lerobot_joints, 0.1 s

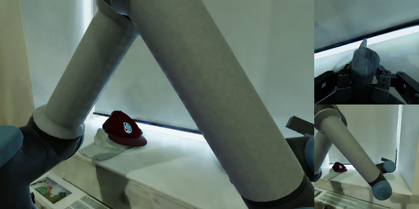R joints -261 -53 110 -159 -26 -54, 444 -526 81, 90 5 -43, -11 -93 -35, 37. Camera -155 -390 339, 90 38 -20, 39 -92 0
{"j1.pos": -260.9, "j2.pos": -53.2, "j3.pos": 110.1, "j4.pos": -159.1, "j5.pos": -26.0, "j6.pos": -53.9, "grip.pos": 44}

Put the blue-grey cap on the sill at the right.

{"j1.pos": -261.7, "j2.pos": -59.1, "j3.pos": 111.9, "j4.pos": -153.9, "j5.pos": -25.9, "j6.pos": -55.4, "grip.pos": 0}
